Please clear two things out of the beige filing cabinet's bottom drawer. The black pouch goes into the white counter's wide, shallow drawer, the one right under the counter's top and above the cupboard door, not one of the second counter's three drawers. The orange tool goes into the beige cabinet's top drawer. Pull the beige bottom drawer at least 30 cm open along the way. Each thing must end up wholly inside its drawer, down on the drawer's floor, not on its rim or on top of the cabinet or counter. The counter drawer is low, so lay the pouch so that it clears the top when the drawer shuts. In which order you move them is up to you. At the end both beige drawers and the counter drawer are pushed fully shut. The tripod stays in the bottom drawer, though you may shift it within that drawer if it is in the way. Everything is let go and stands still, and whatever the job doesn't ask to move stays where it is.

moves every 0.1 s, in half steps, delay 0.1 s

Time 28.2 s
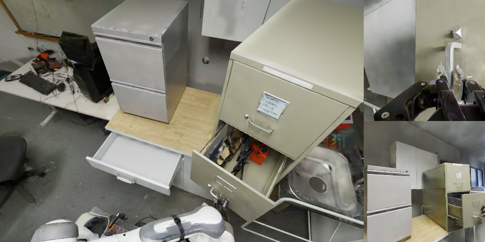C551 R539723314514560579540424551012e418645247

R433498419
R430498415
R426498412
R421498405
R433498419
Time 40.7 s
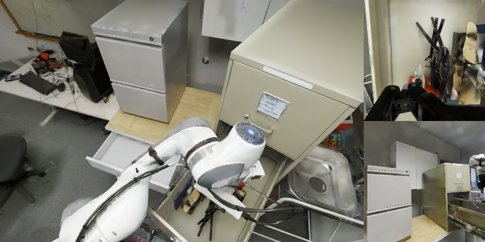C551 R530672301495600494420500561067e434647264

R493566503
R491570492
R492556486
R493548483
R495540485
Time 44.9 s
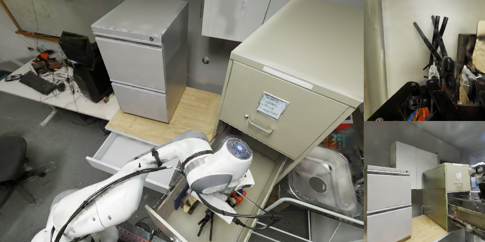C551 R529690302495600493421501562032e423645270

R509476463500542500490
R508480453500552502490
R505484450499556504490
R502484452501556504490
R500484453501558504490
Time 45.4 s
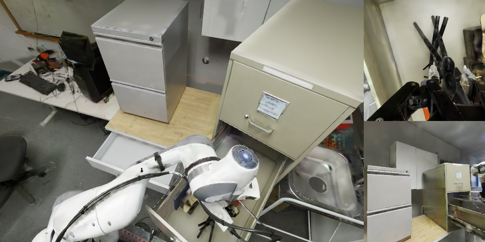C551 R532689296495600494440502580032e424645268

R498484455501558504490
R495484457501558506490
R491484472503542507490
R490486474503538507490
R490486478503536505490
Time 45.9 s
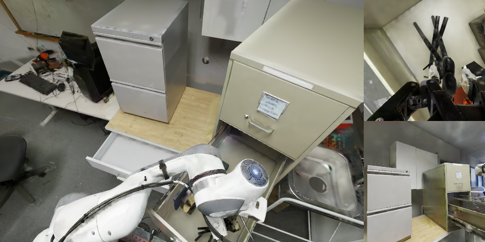C551 R534689288494600495467503595032e425645267

R490486478503534505490
R489486482503528507490
R488492486503522507490
R488498490503518507490
R487502492503516507490
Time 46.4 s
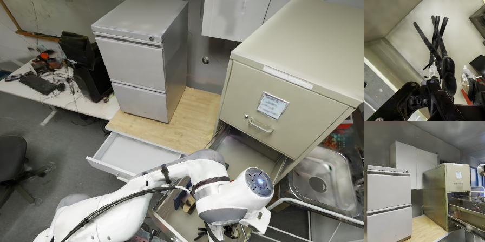C551 R535690284494600497483502598032e425645266

R485506491501514504490
R485504493501510504490
R487502496501508504490
R486502498501508504490
R486502498501506504490
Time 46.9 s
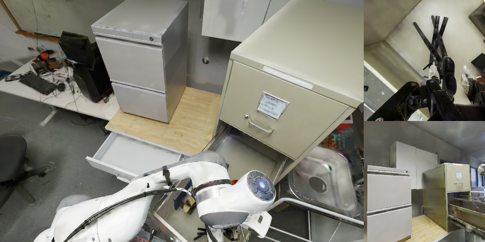C551 R535690283493600498487501599032e425645266

R486502498501506504490
R486502498501506504490
R486502498501506504490
R486502498
R486502500
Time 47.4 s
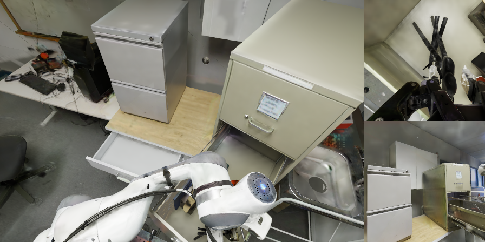C551 R535690283493600499489500599032e425645266

R486502500
R488500498
R494500497
R497498495
hold
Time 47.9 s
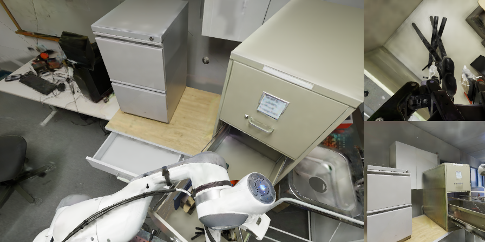C551 R533691284491600499490500600032e425645266

hold
hold
R502498498
R504498499
R504498499
R504498499
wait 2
R504498499498498498540
R504498499498498498540
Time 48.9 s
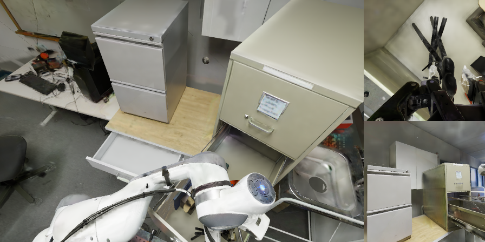C551 R532691283491600499490500600032e425645266

R504498499498498498540
R504498499498498500540
R504500499498498500534
R504500501500498500526
R504500503500498500518
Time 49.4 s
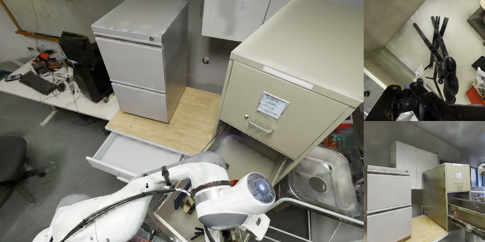C551 R533690283491600498490501600068e425645266

R504500503500498500510
R504500503
R503500505
R503500505
R503500505
R503500505
R502502502
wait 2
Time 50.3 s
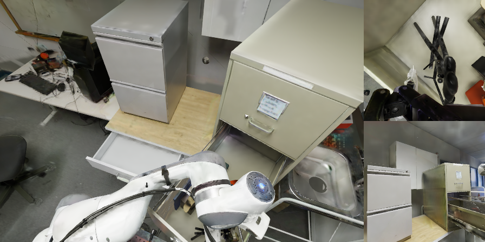C551 R533690283491600498489501599083e425645266

R505458505502504500500
R509414508502506498500
R527422529504520499500
R546450549508532499500
R546484549510530502500
R553512554512534502500
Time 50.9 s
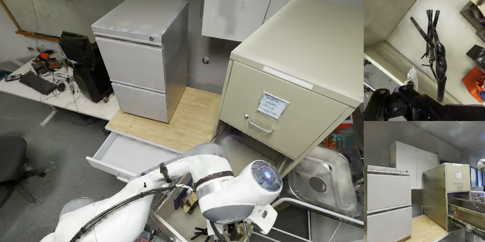C551 R537680287495600499497501600083e431646263

R557526557514538502500
R550522549512534500500
R559524557513536496500
R565524560514540492500
R552518552511534494500
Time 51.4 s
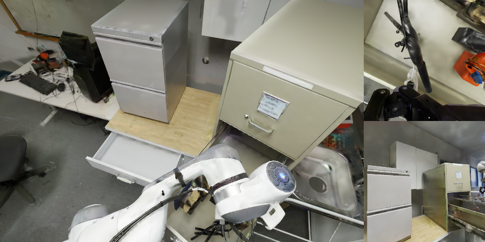C551 R546685295495600508517493598083e441650259

R553522554514536492500
R559522557516540493500
R547518547513532494500
R544522548513534494500
R543520546513534494500
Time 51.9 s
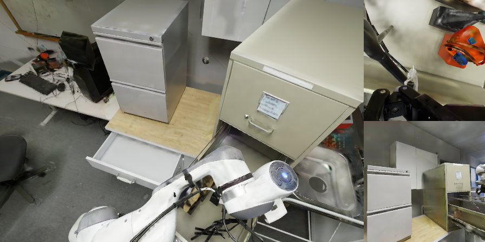C551 R557689305501599515536485592083e446652259

R543520544514534492500
R527516533511524496500
R521516528511522496500
R518514525511520498500
R516514523511520498500
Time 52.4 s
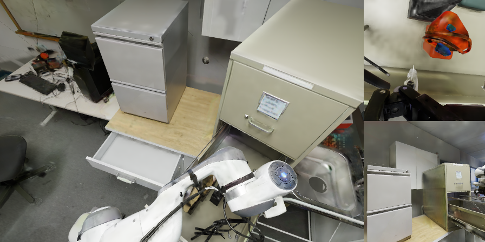C551 R564692311508598520547479585083e449653259

R514512523509518497500
R511512520509518497500
R509510520509516497500
R509510518508516499500
R509510518508516499500
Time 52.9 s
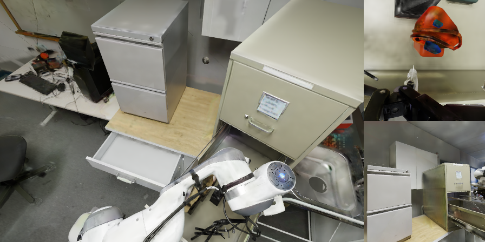C551 R567694314511597523553475581083e449654259

R505510515506514499500
R502508511506510499500
R499506508504508499500
R497504506504506501500
R495502503504506501500
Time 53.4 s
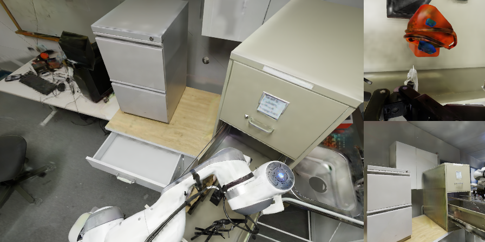C551 R569694316513596524556473579083e450654260

R495502503504506501500
R496502501504506501500
R494502499
R492500499
R492496499
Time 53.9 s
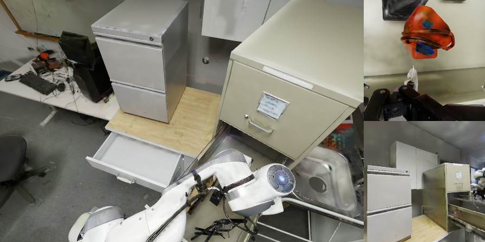C551 R569695317512596526558472576083e449654260

R492496499
R496498499
hold
hold
hold
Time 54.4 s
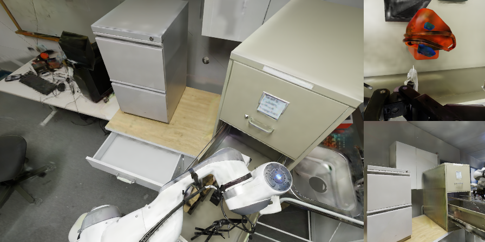C551 R568695316513596525558472576083e448653260

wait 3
R500526502491500507500
R498554502481500515500
R498580500474500522500
R502594500471498525500
R509592497474500524500
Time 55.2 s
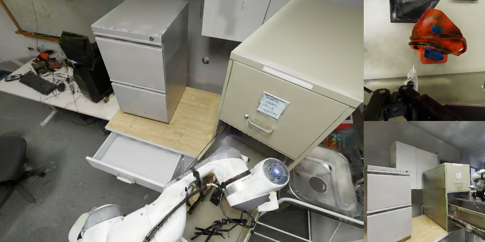C551 R566702317508598517560481578083e451655261

R511584494476500520500
R512562492481500517500
R508548491486500512500
R505536493490502508500
R501530492491502507500
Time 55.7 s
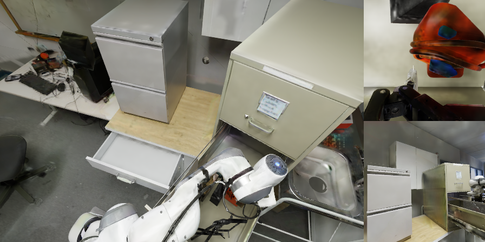C551 R567717317498600506560496580083e459660264

R501520492493502505500
R499520492493500505500
R497520491493500503500
R497522493493500503500
R497524493494500501500
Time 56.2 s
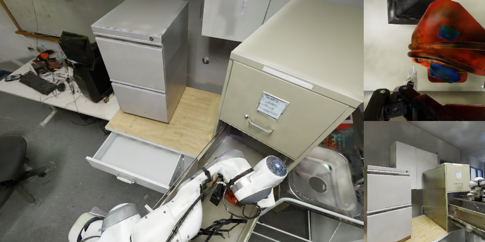C551 R567721317496600506561498579083e460661264

R499526496
R501524496
R503518494
R503510492
R503504492
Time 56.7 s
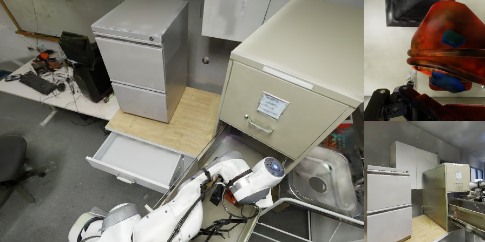C551 R566725318495600505561499579083e460661264

R503502492
R503502492
R503502492
R501500494
hold
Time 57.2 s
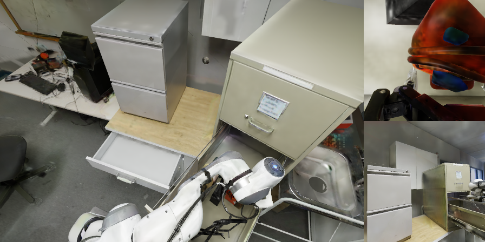C551 R567725317496600504561500579083e460661264

hold
hold
hold
R498498502500500500460
R498498502500500500460
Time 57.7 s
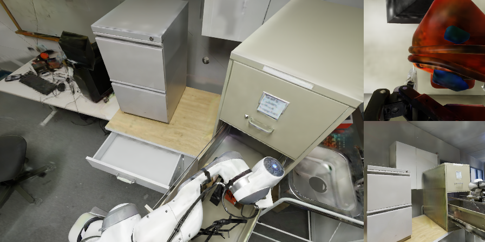C551 R567725317496600503561500579081e460661264

R500500500500500500460
R500500500500500500460
R500500500500500500460
R498500500500500502460
R498500500500500502460
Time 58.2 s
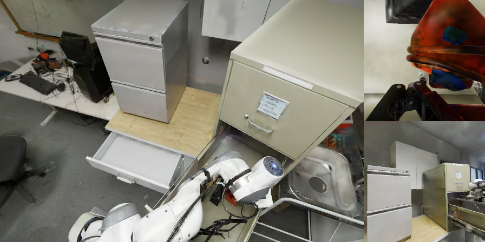C551 R567725317497600503561500579057e460661264

R498500500500500502460
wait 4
R498480498
R500458498
R497418491505500497490
R500378488512500492490
R497342483519500485490
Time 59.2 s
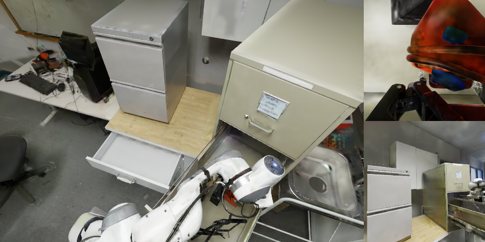C551 R566722316496600502561501579057e460661264

R487318480525498482490
R483354483521496485490
R475354481523496484490
R470354485528494480490
R466342486534494478490
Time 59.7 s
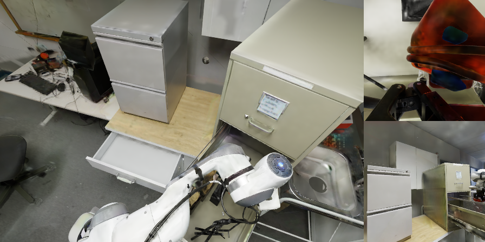C551 R565698313505599513562487577057e452655263

R461330481537496472490
R471372483526496476490
R482418489518498481490
R494460499509498485490
R505482507508496489490
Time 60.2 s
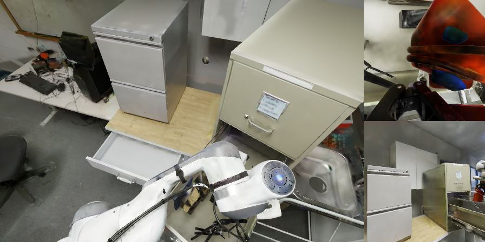C551 R558677310513596526560471575057e440649262

R513484506510496492490
R513478504510498490490
R512476502508498491490
R504478499505500493490
R498486500
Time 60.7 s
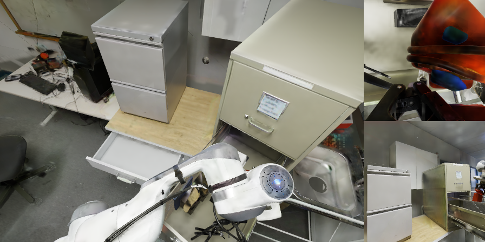C551 R560676311516594530558467575057e438649262

R496494501
hold
hold
R502504500
hold
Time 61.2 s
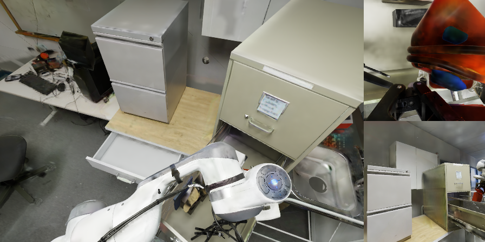C551 R559675311517594530557465574057e437648262

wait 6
R470474523495500505490
R435448546492500511490
R413436556489500514490
R405432558487502516490
R410440549485504516490
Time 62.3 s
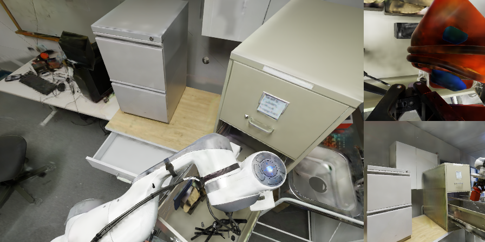C551 R552670317514595530557468576057e436648263

R438460528486506512490
R445468525488506512490
R443470525488506512490
R433468533487506514490
R448474528490504512490
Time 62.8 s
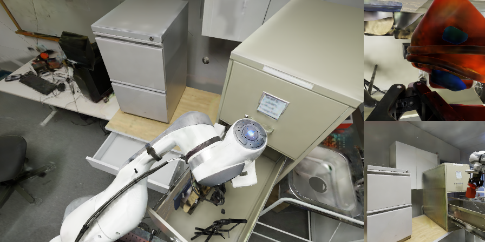C551 R538662325508597524559476577057e435648266

R447476533490504512490
R445478535490506512490
R440480540489506514490
R454484533492506513490
R451486534492504511490
